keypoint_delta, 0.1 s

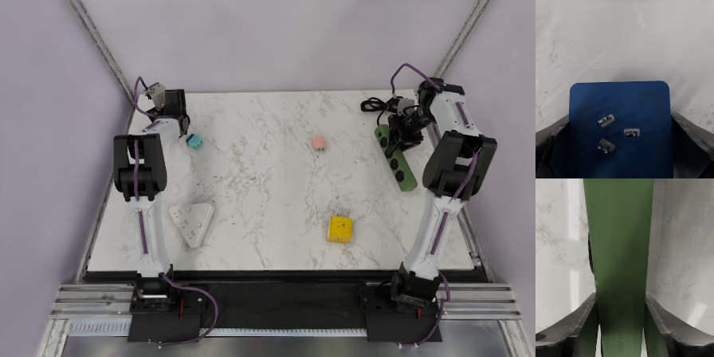R 390 798 564, -26 95 19, 96 23 16, 32. L -384 814 705, -59 52 62, 73 1 68, 61. Camera 855, -2 87 50, 100 3 0

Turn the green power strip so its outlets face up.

R503498461474480500409475490 L500500500471500473529501528
